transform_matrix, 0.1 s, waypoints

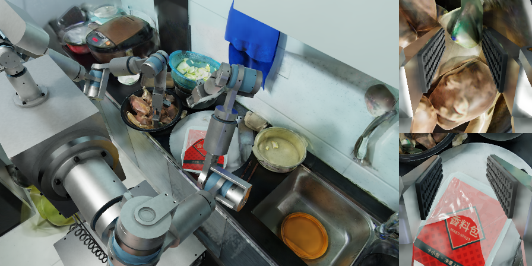R 469 -12 269, 24 54 -81, 95 -32 7, 40. L 395 189 41, -12 10 -99, -74 -67 2, 33. Camera -21 -562 979, 43 47 -77, 74 -67 1
right matrix: 0.221 0.945 0.239 0.469 0.781 -0.319 0.537 -0.012 0.584 0.068 -0.809 0.269; gripper: 0.040
left matrix: 0.660 -0.741 -0.124 0.395 -0.734 -0.671 0.105 0.189 -0.161 0.022 -0.987 0.041; gripper: 0.033

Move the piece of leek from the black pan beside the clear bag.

right matrix: 0.221 0.945 0.239 0.469 0.781 -0.319 0.537 -0.011 0.584 0.068 -0.809 0.269; gripper: 0.042
left matrix: 0.660 -0.740 -0.126 0.395 -0.733 -0.672 0.106 0.189 -0.163 0.023 -0.986 0.041; gripper: 0.023
